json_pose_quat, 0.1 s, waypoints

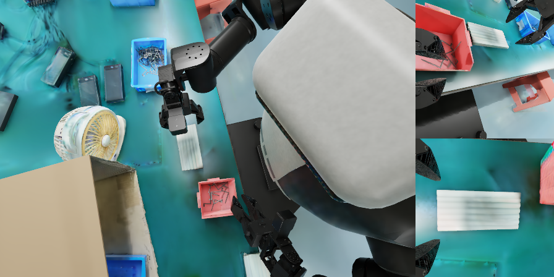R 268 -196 43, -2 26 -97, 100 -5 -3, 92. L 143 93 66, 19 -73 -65, -92 10 -39, 30. Camera 237 34 872, -5 -20 -98, -97 23 0
{"right": {"position": [0.268, -0.196, 0.043], "rotation": [0.101, -0.718, -0.683, -0.083], "gripper": 0.092}, "left": {"position": [0.143, 0.093, 0.066], "rotation": [0.159, 0.549, -0.724, 0.387], "gripper": 0.030}}

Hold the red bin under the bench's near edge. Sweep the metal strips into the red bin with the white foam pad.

{"right": {"position": [0.269, -0.210, 0.092], "rotation": [0.095, -0.717, -0.684, -0.089]}, "left": {"position": [0.122, 0.124, 0.118], "rotation": [0.159, 0.542, -0.731, 0.383], "gripper": 0.031}}
